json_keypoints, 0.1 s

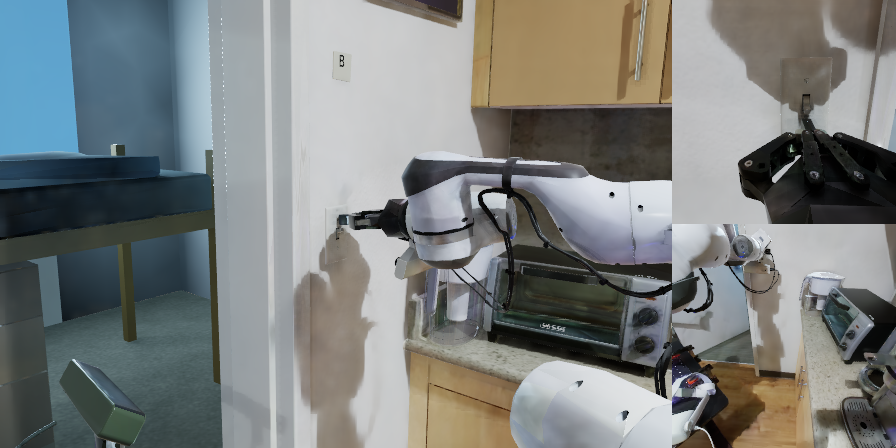R 729 50 348, 81 57 -13, -58 82 0, 0. Camera -316 342 536, 95 -25 -18, -25 -97 1
{"arm": {"points": [632.3, -19.0, 362.9, 735.2, 41.7, 347.8, 723.6, 58.0, 347.8]}}

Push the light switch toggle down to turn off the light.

{"arm": {"points": [633.8, -17.0, 356.6, 736.6, 43.8, 341.5, 725.0, 60.1, 341.5]}}
